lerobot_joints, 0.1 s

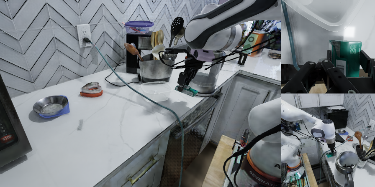R joints -41 -34 19 -156 22 130 146, 367 -135 95, 17 2 -99, -8 -100 -3, 51. Camera 146 523 454, 49 -70 -52, -80 -59 5
{"j1.pos": -41.4, "j2.pos": -34.1, "j3.pos": 18.9, "j4.pos": -156.3, "j5.pos": 21.8, "j6.pos": 130.5, "j7.pos": 146.1, "grip.pos": 58}

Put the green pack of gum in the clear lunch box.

{"j1.pos": -42.7, "j2.pos": -34.6, "j3.pos": 19.8, "j4.pos": -155.0, "j5.pos": 21.4, "j6.pos": 128.3, "j7.pos": 146.7, "grip.pos": 57}
